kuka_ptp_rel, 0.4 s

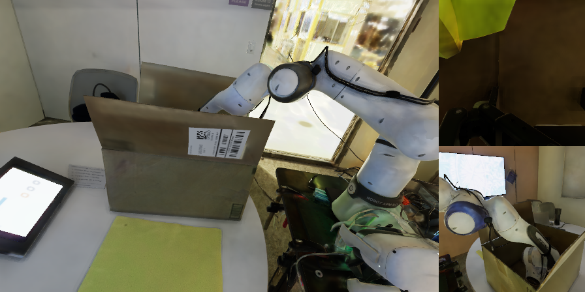R joints -28 73 13 -78 124 112 -78, 813 -92 137, 90 44 9, -11 3 99, 87. Camera 467 527 628, 1 -86 -52, -98 -10 15

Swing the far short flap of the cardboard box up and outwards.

PTP_REL {A1 -0.81, A2 -2.73, A3 0.50, A4 -3.27, A5 0.06, A6 0.06, A7 -0.51}
